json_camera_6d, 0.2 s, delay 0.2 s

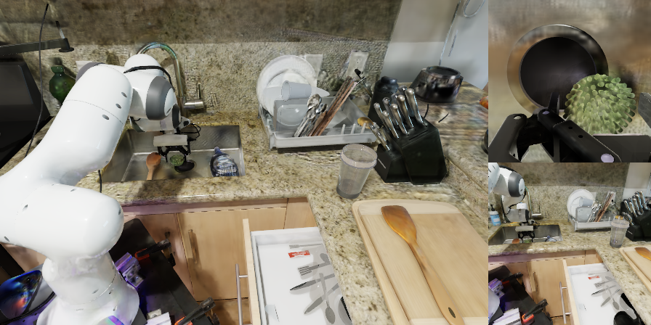R -313 -6 1273, 0 81 59, -100 4 -6, 81. Camera 779, 0 -80 -61
{"arm": {"position": [-0.313, -0.006, 1.273], "rotation": [0.073, 0.592, -0.803, -0.997, 0.043, -0.059], "gripper": 0.081}}

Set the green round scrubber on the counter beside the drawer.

{"arm": {"position": [-0.313, -0.007, 1.277], "rotation": [0.072, 0.601, -0.796, -0.997, 0.046, -0.055], "gripper": 0.021}}
